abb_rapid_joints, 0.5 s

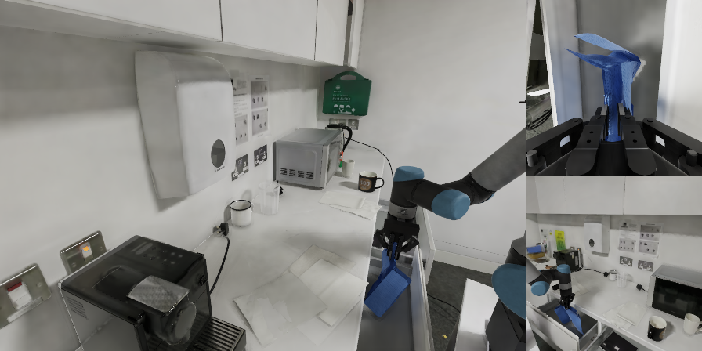R joints -222 -86 145 -149 -90 -132, 338 -119 20, 0 0 -100, 100 1 0, 9. Camera 412 699 576, 41 -84 -35, -90 -44 -2
MoveAbsJ [-221.5,-86.2,144.8,-148.6,-90.0,-131.9], vmax, fine, tool0;
g_MoveTo 9.2;

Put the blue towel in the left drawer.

MoveAbsJ [-223.5,-79.4,148.7,-160.6,-88.7,-133.6], vmax, fine, tool0;
g_MoveTo 0.0;
